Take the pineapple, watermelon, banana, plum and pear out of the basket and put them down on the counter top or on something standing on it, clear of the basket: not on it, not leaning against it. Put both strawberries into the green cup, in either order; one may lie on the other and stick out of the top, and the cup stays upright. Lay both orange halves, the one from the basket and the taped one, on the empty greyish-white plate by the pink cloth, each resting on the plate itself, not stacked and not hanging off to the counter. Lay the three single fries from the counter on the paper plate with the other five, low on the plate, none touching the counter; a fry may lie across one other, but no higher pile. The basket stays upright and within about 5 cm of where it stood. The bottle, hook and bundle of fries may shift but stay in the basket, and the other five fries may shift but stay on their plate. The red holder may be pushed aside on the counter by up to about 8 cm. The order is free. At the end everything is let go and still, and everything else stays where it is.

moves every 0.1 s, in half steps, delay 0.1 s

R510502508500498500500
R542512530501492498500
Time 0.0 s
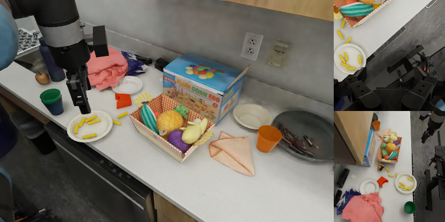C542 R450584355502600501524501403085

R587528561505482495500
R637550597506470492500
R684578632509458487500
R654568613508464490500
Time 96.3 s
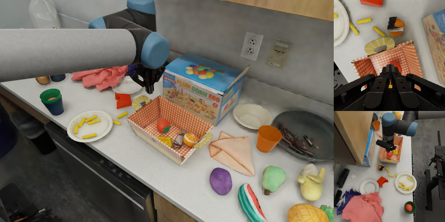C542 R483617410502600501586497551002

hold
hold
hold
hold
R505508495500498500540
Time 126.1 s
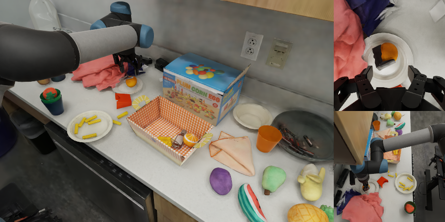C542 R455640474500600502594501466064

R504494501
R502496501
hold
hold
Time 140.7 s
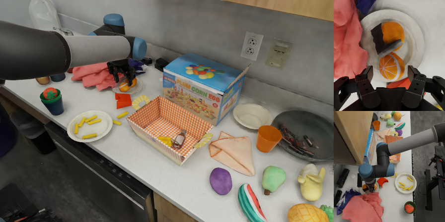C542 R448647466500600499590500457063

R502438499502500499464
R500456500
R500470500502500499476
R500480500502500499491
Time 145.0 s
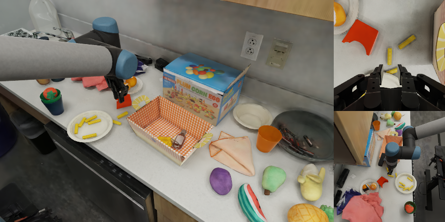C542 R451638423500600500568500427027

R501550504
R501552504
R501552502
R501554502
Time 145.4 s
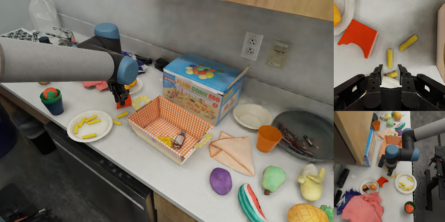C542 R451643423500600500568500426027

R501554502
R501554502
R501554502
R501554502
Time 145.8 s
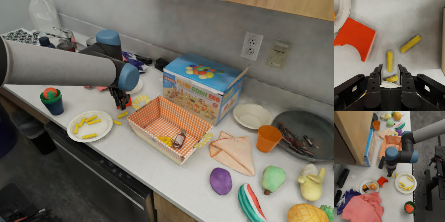C542 R451649423500600500568500426027

R500554500
R500550500
R500546500
R501540502
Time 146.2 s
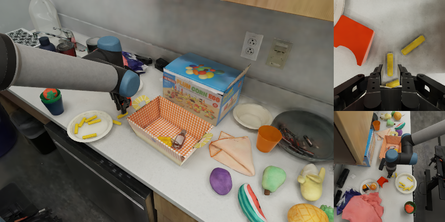C542 R451654423500600500568500426027

R501534502
R501528502
R501524502
R500518500
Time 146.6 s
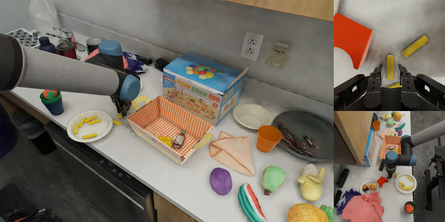C542 R451657423500600500568500426027

R500514500
R500512500500500500473
R500510500500500500473
R501508502500500500473
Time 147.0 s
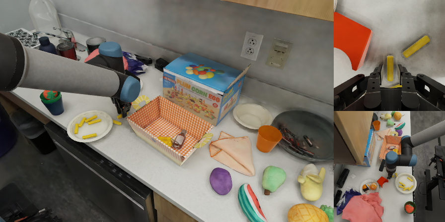C542 R451658423500600500568500426027

R501508502
R501506502500500500484
R500504500500500500493
R498498499500500500493
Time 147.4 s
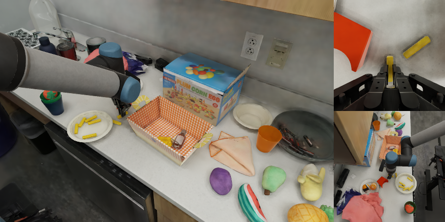C542 R451658423500600500568500426008

R498498499500500500493
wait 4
R498484499
R498468499
R485448490500508500493
R473428485500514500493
R468428482500516500493
R466432480500518500493
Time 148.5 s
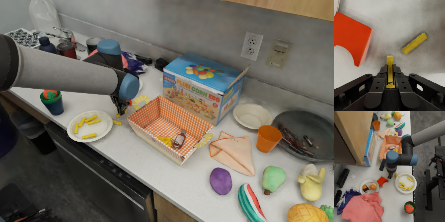C542 R450653422500600500565500424008

R473450485500512500493
R480466489500508500493
R488478493
R493486496
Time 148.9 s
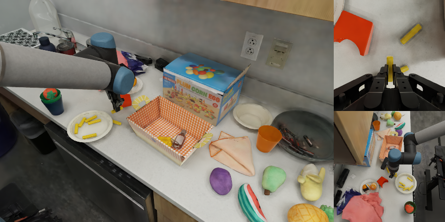C542 R447648420500600500561500421008

R495490497
R496492499
R498494499
R498496499
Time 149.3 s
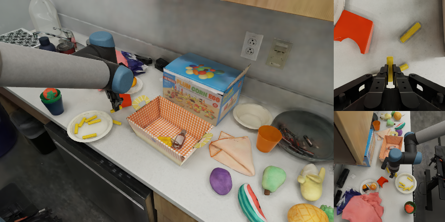C542 R446647420500600500561500421008

hold
hold
hold
R483502492500504500493
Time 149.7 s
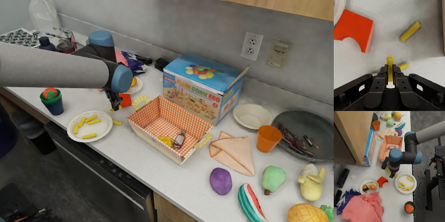C542 R446647420500600500561500421008

R438506471500516500493
R384510441500530500493
R338516410502542499493
R323520393502548499493
R344520400502542499493
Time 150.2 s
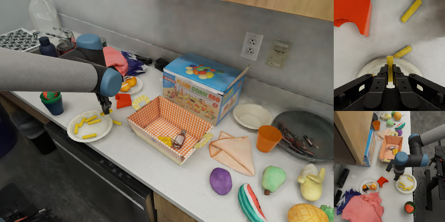C542 R432648412500600499550500414008

R390516427502532499493
R433510454502520499493
R466506476502510499493
R485504490
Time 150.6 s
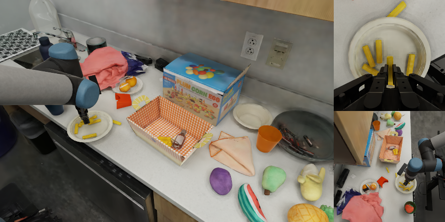C542 R419650403500600500539500408008

R495502497
hold
hold
hold
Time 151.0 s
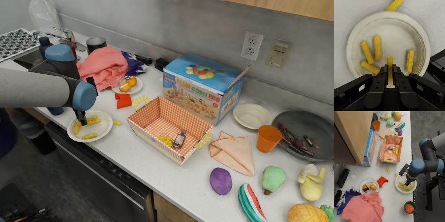C542 R418650403500600500538500408008

hold
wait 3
R501508498
R501516496
R500522492
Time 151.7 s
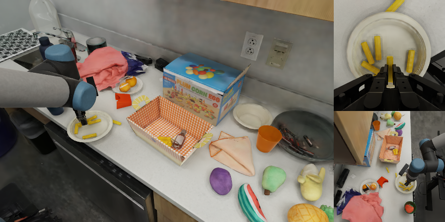C542 R418650403500600501538501408008

R501530489
R501534489
R500536492
R500532494
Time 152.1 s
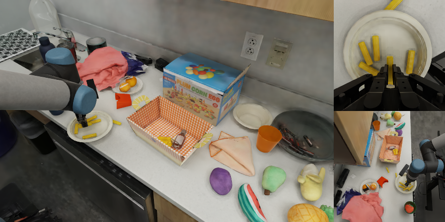C542 R418653402500600501539501408008

R501530496
R501524498
R501520498
R501514498498502501518
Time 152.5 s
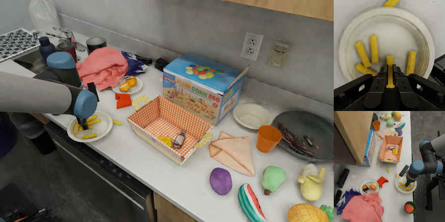C542 R418656402500600501539501408008

R501512498498502501518
R499492498498500501518
R499474498498500501518
R499460498498500501512
